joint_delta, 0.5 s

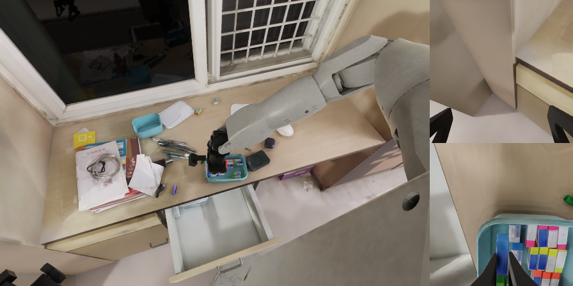R joints -36 -69 82 103 -67 -47 -4, 389 -327 75, 7 13 -99, 60 -80 -6, 11. L joints -5 8 -1 -97 1 40 0, 607 271 153, 80 5 -60, -3 -99 -12, 89. Torso joints -203. Base. Head -57 57. Camera 183 -18 866, 29 -45 -84, -84 -55 0

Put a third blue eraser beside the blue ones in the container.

R474518559463490522520495 B500500500
